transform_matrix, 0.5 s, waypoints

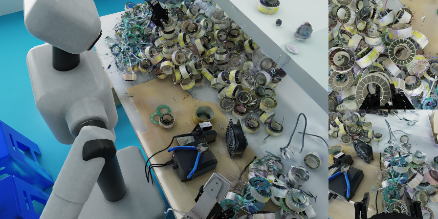R 263 -443 257, 76 30 -58, 37 -93 0, 70. L 468 386 212, 29 -39 -87, -94 -28 -18, 19. Camera 18 -611 1018, 25 54 -80, 91 -41 0
right matrix: 0.540 0.372 0.755 0.263 0.216 -0.928 0.303 -0.443 0.814 -0.001 -0.581 0.257; gripper: 0.070
left matrix: 0.176 -0.942 0.287 0.468 -0.875 -0.283 -0.392 0.386 0.450 -0.183 -0.874 0.212; gripper: 0.019

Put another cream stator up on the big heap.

left matrix: 0.173 -0.941 0.292 0.470 -0.875 -0.283 -0.394 0.386 0.453 -0.187 -0.872 0.211; gripper: 0.000
